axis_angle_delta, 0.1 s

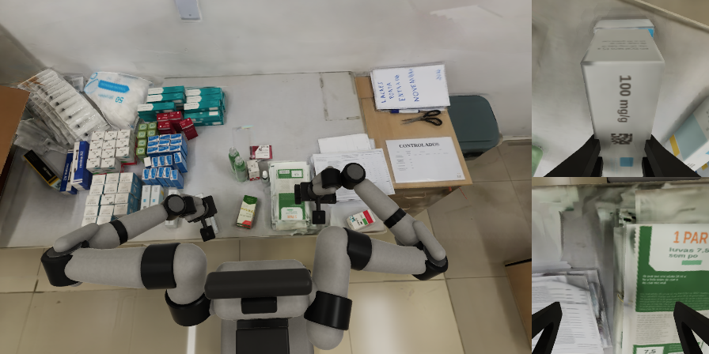R 314 -179 146, 1 1 -100, 1 100 1, 89. L 294 212 94, 16 5 -99, -32 95 0, 27. Camera -41 -17 1161, 40 0 -91, -2 -100 -1

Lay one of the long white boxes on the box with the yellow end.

left position: 0.1 0.1 -1.1; rotation: 0.71 -0.44 0.55 0.5; gripper: 2.4
